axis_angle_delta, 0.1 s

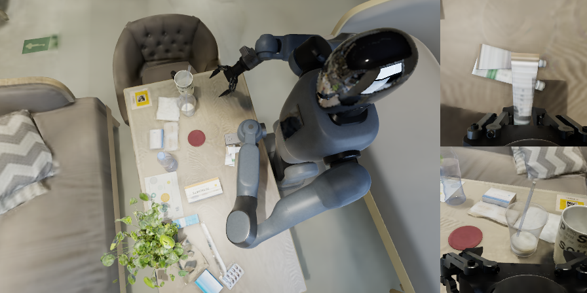R 306 -345 157, 80 19 -57, 24 -97 2, 103. L 224 -64 37, 1 -7 -100, -4 -100 7, 25. Camera 385 259 1260, -5 -28 -96, -98 18 0

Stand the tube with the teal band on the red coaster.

left position: 3.8 -1.5 2.3; rotation: -0.57 -0.70 -0.43 16.3; gripper: 1.8
